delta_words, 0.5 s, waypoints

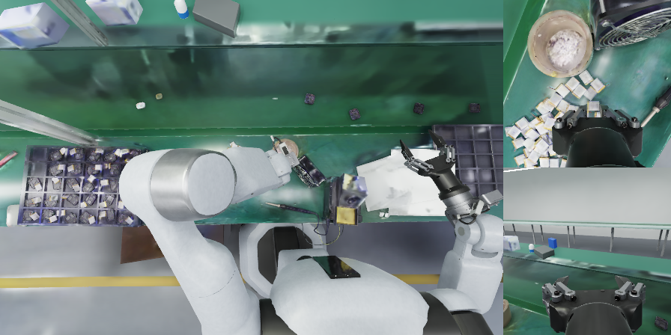R 479 679 166, -32 25 91, 94 0 33, 90. L 54 918 63, 0 100 0, 46 0 -89, 24. Camera 931, 0 99 11, 100 0 0

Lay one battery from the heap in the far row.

L left 46 up 27 near 21 cw 5 close 11
